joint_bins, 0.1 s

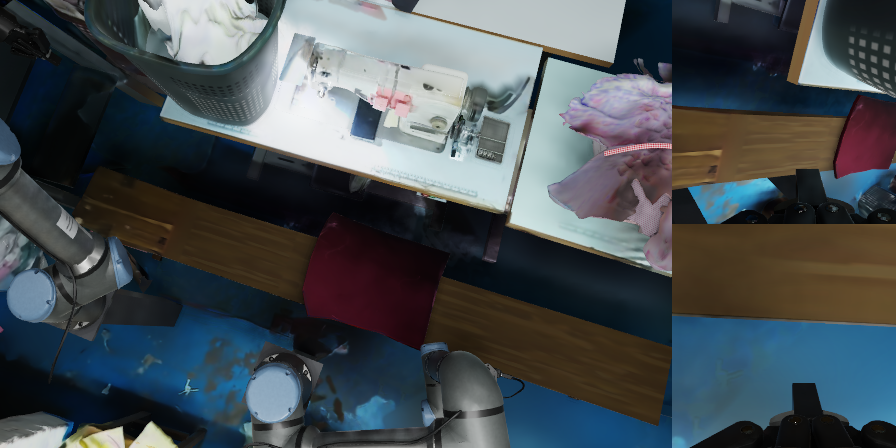R joints -152 -160 -109 11 100 -68, 185 -832 459, 25 -12 -96, 9 -99 14, 0. L joints -42 -116 -79 -104 66 35, 538 522 957, 0 -60 -80, 31 -76 57, 0. Camera 170 -370 2155, 19 7 -98, 36 -93 0

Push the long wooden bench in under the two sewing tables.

128 128 128 128 128 128 0 133 133 109 139 132 128 0
